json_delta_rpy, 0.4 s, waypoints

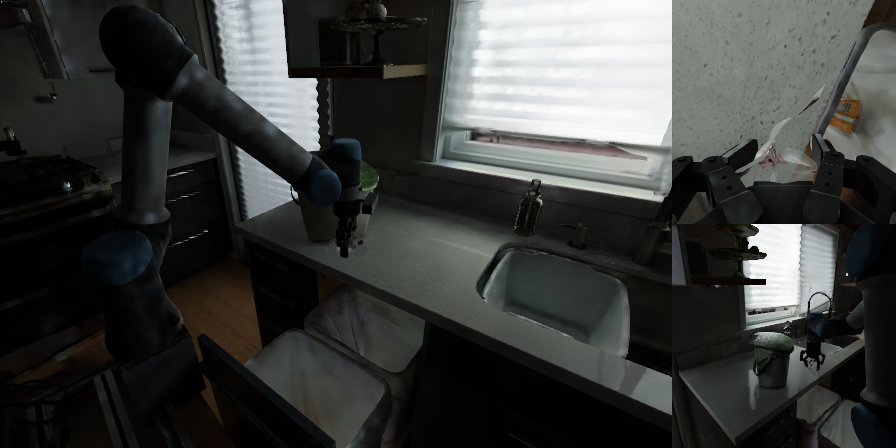R 517 -114 63, 0 0 -100, -86 -51 0, 50. Camera -52 -702 543, 60 67 -44, 74 -68 -2

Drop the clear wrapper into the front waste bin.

{"arm": {"position": {"x": -139.0, "y": -35.8, "z": -16.5}, "rotation": {"roll": -1.6, "pitch": 0.8, "yaw": -26.8}, "grip": 0.47}}
